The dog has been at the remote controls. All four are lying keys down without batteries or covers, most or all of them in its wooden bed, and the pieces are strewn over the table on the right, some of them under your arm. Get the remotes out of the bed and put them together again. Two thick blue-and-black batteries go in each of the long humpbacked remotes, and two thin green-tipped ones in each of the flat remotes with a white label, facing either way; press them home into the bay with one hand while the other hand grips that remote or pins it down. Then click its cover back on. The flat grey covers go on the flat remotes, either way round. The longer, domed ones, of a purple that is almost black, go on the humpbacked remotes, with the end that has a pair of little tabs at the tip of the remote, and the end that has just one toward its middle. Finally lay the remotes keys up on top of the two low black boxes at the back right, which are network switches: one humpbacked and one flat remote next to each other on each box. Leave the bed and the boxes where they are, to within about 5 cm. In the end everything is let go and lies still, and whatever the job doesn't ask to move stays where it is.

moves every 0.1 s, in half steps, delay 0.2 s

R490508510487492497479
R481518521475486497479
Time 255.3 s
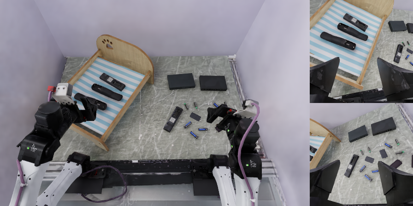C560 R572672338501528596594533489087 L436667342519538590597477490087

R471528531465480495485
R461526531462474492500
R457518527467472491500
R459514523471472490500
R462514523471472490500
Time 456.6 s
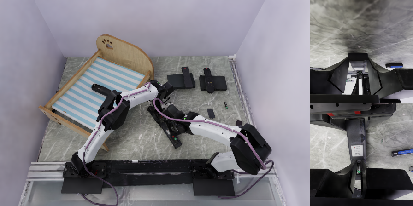C560 R528731337482592535589499546009 L518740351514597481585498552041

R514520486
R514518486497502497514
R514518486497502497507
R516518487497502497506
R516518487
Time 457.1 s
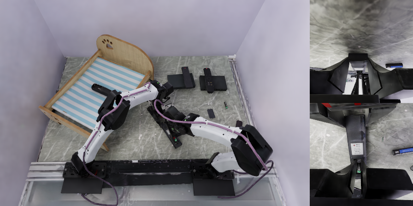C560 R529731336482592535589500546009 L518740351514597481585498552041

R514514489
R508508494
hold
R500484503
R498468504
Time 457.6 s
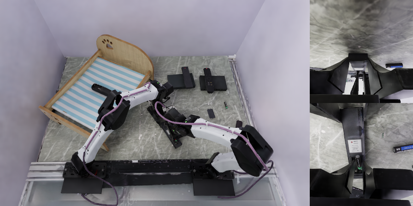C560 R530733334484593534589499546017 L518740351514597481585498552041

R494472505501496502500
R486478508504492502500
R482488512505488503500
R483490511504490502500
R483490511504490502500
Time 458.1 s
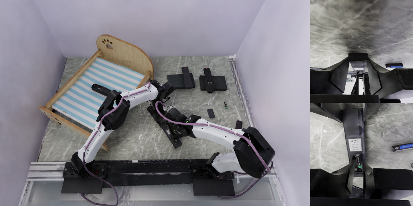C560 R530732334483592535589499546017 L518740351514597481585498552041

R486492508504492502500
R488492507501492502500
R488492507501494502500
R489492506501494502500
R489492506
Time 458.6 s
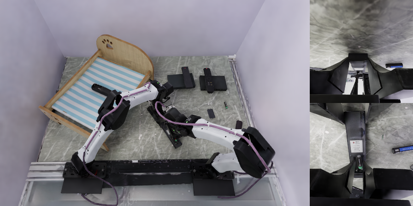C560 R530732334482592536588499547017 L518740351514597481585498552041

R489492506
R489494506
R493496503
hold
hold
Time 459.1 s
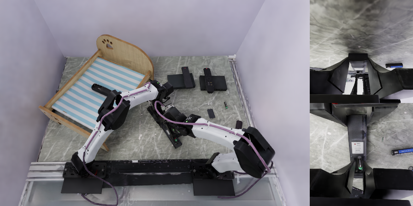C560 R529731335481591537587499549017 L518740351514597481585498552041

hold
hold
R500500500500500500484
R500500500500500500484
R500500500500500500491
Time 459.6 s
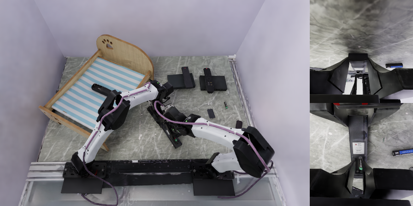C560 R528731335480591536587499550013 L518740351514597481585498552041

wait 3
R505508493
R508516488
R512520486
R516524482
R521530478496500495500
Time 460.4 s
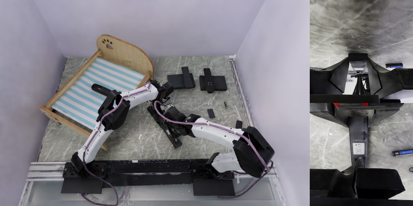C560 R528730336479591536587500550000 L518740351514597481585498552041

R522530480495500494500
R525536477494500492500
R527542476491500489500
R528546475490500488500
R528544475490500488500
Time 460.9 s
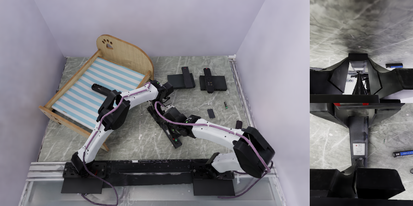C560 R528731335479590537587500550000 L518740351514597481585498552041

R528544475491500489500
R528544475491500489500
R528544475491500489500
R528544475491500489500
R528544475491500489500
R528544475491500489500
R528544475490500488500
R528544475490500488500
R528544475491500489500
R528544475491500489500
R528544475491500489500
R528544475491500489500
R500500500500500500500
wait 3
R509506492499500498500
R517510486497498497500
R517512486
R520516484
R523520481
R526526479496500495500
R528532477494500492500
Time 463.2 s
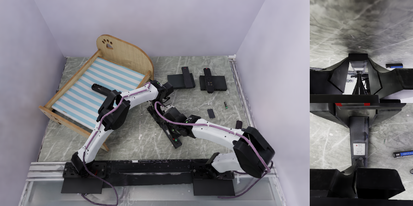C560 R528731335478590537586500551000 L518740351514597481585498552041

R530536476491502489500
R532542476490502488500
R534546475489502486500
R534546475489502486500
R534546475489502486500
R534544475489502486500
R534544475489502486500
R534544475489502486500
R534544475489502486500
R534544475489502486500
R534544475489502486500
R534544475489502486500
R534544475489502486500
R534544475489502486500
R534544475489502486500
R534544475489502486500
R500500500500500500500
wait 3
R502494499
R502484499
R498482514507500502500
R495480529513500503500
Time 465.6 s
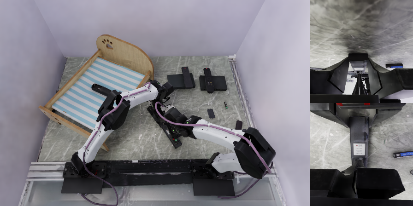C560 R528731335477590538586500551000 L518740351514597481585498552041

R497496525513500503500
R497508525510502502500
R499514518507502502500
R508520509
R518518493
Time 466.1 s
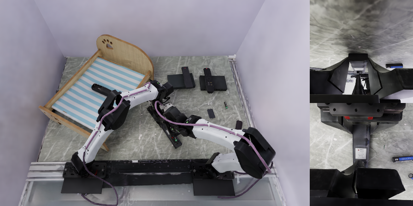C560 R525729338474588540585501553000 L518740351514597481585498552041

R526516479
R536518466
R538512461
R530508471
R525510477501504494500
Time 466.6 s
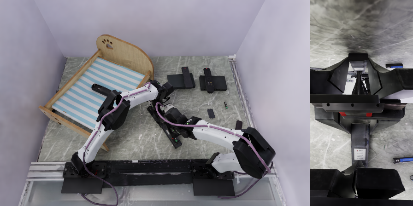C560 R526731337473587542585501553000 L518740351514597481585498552041

R516512497498506494500
R510512510497506493500
R507510512497506493500
R506492511498506494500
R509478505499504496500
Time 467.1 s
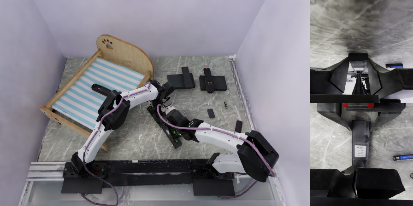C560 R526731336473586543585500553000 L518740351514597481585498552041

R514484499495504494500
R518492493491504492500
R520504487488504489500
R521514481486504488500
R518514481486504488500
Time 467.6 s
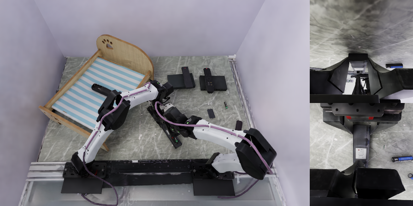C560 R525729338474587542585500553000 L518740351514597481585498552041

R516510485488504492500
R512502490492504496500
R509500492493504498500
R509500492496504498500
R509500492
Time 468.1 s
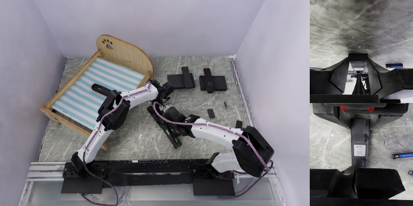C560 R527731336478590537585499553000 L518740351514597481585498552041

R508500494
R507500497
R504498499
hold
R500496503
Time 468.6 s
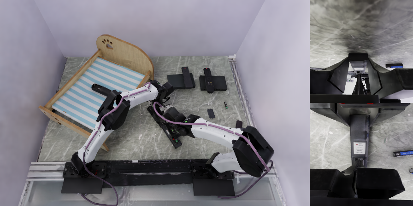C560 R528731335480591535585499552000 L518740351514597481585498552041

R500496503
R500496503
R500496503
hold
hold
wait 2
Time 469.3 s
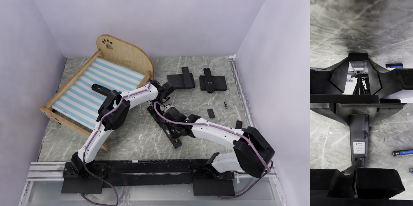C560 R528731335479591536586499552000 L518740351514597481585498552041

R502492506509502505500
R504482512518506509500
R498486522518506509500
R494500528512506506500
R496528521
R500542513
R501538504
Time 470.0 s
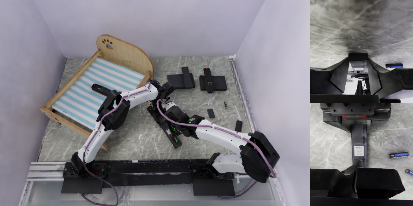C560 R527726338475587543587500550000 L518740351514597481585498552041

R504536499
R513532487
R516530479
R518526475
R516520482
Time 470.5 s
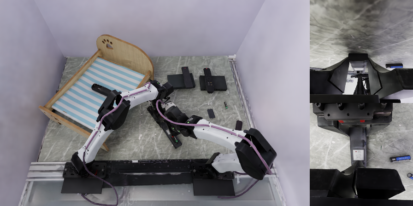C560 R526729339475586544587500549000 L518740351514597481585498552041

R513516482
R514518479
R516520475
R516520472
R516520475
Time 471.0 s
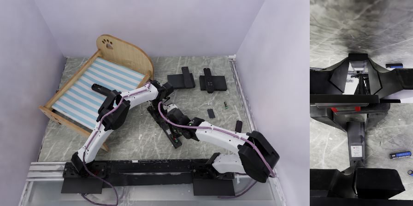C560 R528730337475586544588500548000 L518740351514597481585498552041

R515522477495498494500
R515524480495498494500
R515524483494498492500
R515524483495498494500
R515524483495498494500
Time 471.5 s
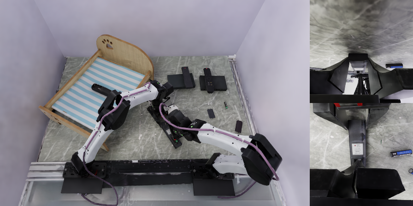C560 R529729336474585545588501548000 L518740351514597481585498552041

R513522484495498494500
R507514489
R502506496
R500504497
hold
hold
